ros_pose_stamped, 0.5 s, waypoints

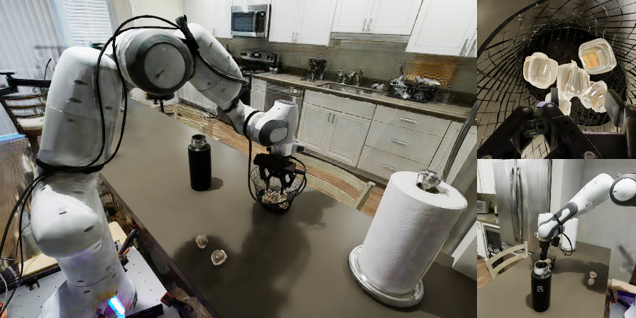R 611 -82 55, 0 0 -100, -33 95 0, 54. Camera -15 -498 594, 62 62 -48, 72 -70 4
pose: {position: {x: 0.6114, y: -0.0825, z: 0.0552}, orientation: {x: -0.166, y: 0.986, z: 0.000, w: 0.000}}
gripper: {position: 0.0539}

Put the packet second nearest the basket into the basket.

pose: {position: {x: 0.6118, y: -0.0821, z: 0.1589}, orientation: {x: -0.166, y: 0.986, z: 0.000, w: -0.001}}
gripper: {position: 0.0537}
